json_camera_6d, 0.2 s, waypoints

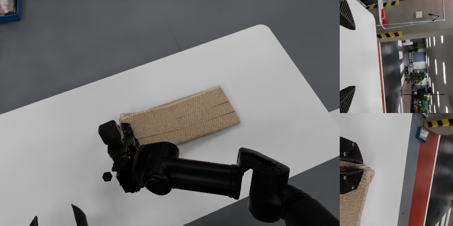R -158 46 1069, -21 -46 86, 92 -40 1, 9. L -324 256 925, -34 -80 50, 94 -28 21, 95. Camera 1064, 0 -44 -90
{"right": {"position": [-0.158, 0.046, 1.069], "rotation": [-0.341, -0.794, -0.503, 0.917, -0.399, 0.008], "gripper": 0.009}, "left": {"position": [-0.324, 0.256, 0.925], "rotation": [0.027, -0.537, -0.843, 0.939, -0.275, 0.205], "gripper": 0.095}}

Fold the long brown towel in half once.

{"right": {"position": [-0.161, 0.054, 1.077], "rotation": [-0.340, -0.799, -0.496, 0.917, -0.398, 0.013], "gripper": 0.000}, "left": {"position": [-0.324, 0.256, 0.925], "rotation": [0.027, -0.537, -0.843, 0.939, -0.275, 0.205], "gripper": 0.095}}
